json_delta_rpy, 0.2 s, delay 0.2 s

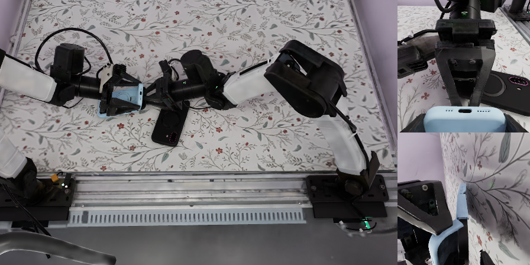R 253 125 51, -1 94 -34, 0 -34 -94, 21. L 253 148 69, 1 -95 -32, -100 -1 1, 74. Camera -196 -1 798, 42 -2 -91, -2 -100 2

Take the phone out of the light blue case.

{"right": {"position": {"x": -0.5, "y": 0.5, "z": 2.0}, "grip": 0.00}, "left": {"position": {"x": -0.1, "y": 0.0, "z": -0.7}, "rotation": {"roll": 0.1, "pitch": 0.1, "yaw": 0.0}, "grip": 0.64}}
